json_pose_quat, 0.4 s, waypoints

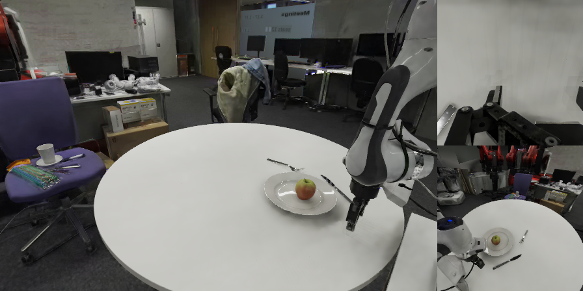R 281 -150 16, -2 1 -100, -2 100 1, 87. Camera 183 556 560, 63 -65 -43, -72 -69 -1
{"arm": {"position": [0.281, -0.150, 0.016], "rotation": [0.009, 0.010, -1.000, -0.007], "gripper": 0.087}}

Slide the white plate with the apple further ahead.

{"arm": {"position": [0.291, -0.164, 0.010], "rotation": [0.003, 0.002, -1.000, -0.001], "gripper": 0.088}}
